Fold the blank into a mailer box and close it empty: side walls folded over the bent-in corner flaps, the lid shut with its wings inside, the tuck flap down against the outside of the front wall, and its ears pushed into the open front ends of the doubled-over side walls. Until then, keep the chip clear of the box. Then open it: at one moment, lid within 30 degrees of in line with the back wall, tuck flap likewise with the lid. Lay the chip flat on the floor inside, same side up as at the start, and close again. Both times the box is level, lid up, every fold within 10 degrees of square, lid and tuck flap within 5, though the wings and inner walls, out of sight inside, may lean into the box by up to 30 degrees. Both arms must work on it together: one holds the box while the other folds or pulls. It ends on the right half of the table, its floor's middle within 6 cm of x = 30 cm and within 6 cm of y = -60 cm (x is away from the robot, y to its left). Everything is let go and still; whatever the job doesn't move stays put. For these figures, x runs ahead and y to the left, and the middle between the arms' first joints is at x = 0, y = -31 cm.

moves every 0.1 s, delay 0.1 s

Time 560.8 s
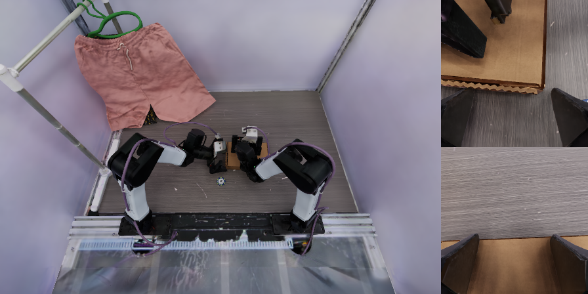C560 R530702375509530595600499491078 L507707349590543506507500400089

R501513495494496495500 L502499497
R501513495494496495500 L501499498
R501513495494496495500 L501499499
R501514494493496495500
R501514494493496495500 L498499500500500499500
R501514494493496495500 L495500501500499499500
R501513495494496495500 L492501502500498499500
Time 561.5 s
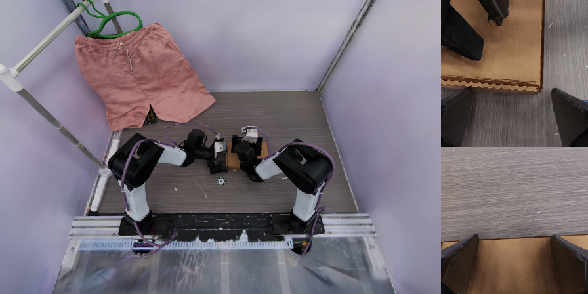C560 R530702375509529595600499491078 L507707348590543505506500400089

R501513495494496495500 L489502503500497500500
R501513495494496495500 L490503506
R501513495494496495500 L491504510499497501500
R501514494493496495500 L492505514499496501500
R501514494493496495500 L493506516499496501500
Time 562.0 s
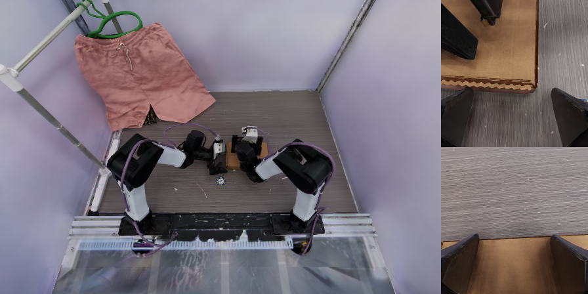C560 R530702375509529595600499491078 L507707347591541504505500400089

R501514494493496495500 L494507518499496501500
R501513495494496495500 L495508520499496501500
R501513495494496495500 L495508520499496501500
R501513495494496495500 L495508520500496502500
R501513495494496495500 L494507519500495502500
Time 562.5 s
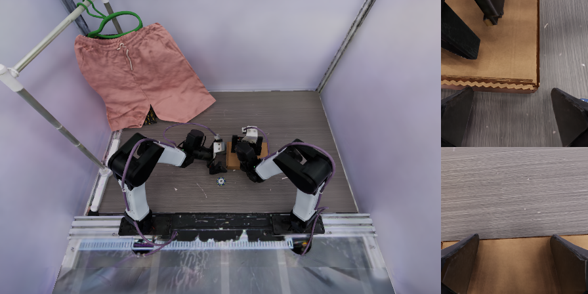C560 R530702375509529595600499491078 L507707348591540503504499400089

R501514494493496495500 L494507518500495502500
R501513495494496495500 L494507518500495502500
R500513495494496495500 L494507518500495502500
R500513495494496495500 L495507515501496502500
R501513495494496495500 L495506510500496502500
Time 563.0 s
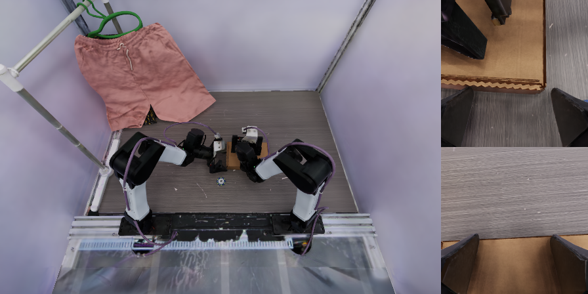C560 R530702375509529595600499491078 L507707350591540504505499400088

R500513495494496495500 L495506505500497502500
R500513495494496495500 L496505504500497502500
R500513495494496495500 L496505503500498502500
R500513495494496495500 L497504502
R501513495494496495500 L498502501
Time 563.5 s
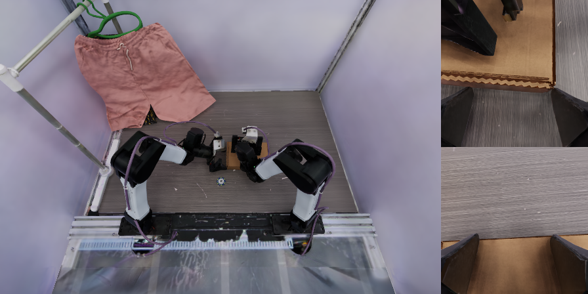C560 R530702375509529595600499491078 L506708352591541506507499400088

R501513495494496495500 L498502500
R501513495494496495500 L499502500
R500513495494496495500 L499502499
R500513495494496495500
R500513495494496495500 L499502499
R500513495494496495500
